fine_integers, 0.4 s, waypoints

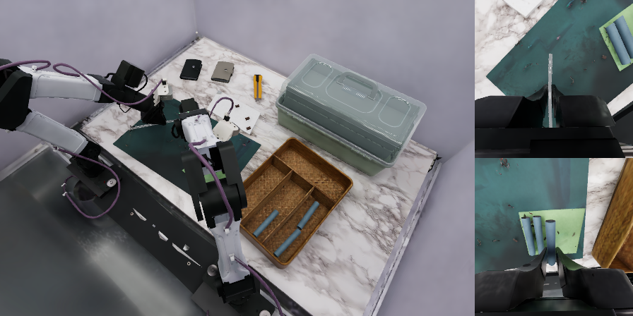R 239 4 58, 32 -5 -95, -10 -99 2, 17. L 277 252 58, 54 -45 -71, -63 -78 1, 6. Camera -58 -349 831, 41 32 -85, 62 -79 0
23900,359,5818,30599,-1479,5083,1738,27723,25200,5813,25388,-8843,10295,607

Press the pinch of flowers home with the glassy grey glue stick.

23653,279,4406,30644,-1489,5092,988,27856,25253,4221,25410,-8859,10300,0
